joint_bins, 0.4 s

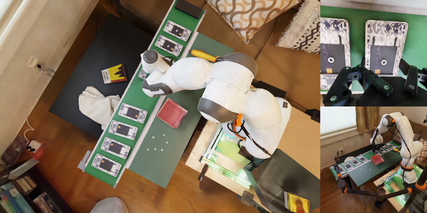R joints 5 38 -6 -120 13 158 -17, 570 -14 259, 0 2 -100, -9 100 2, 80. Camera 374 217 1407, 5 -8 -100, -85 -52 0

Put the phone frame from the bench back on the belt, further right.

128 129 129 126 129 131 127 114
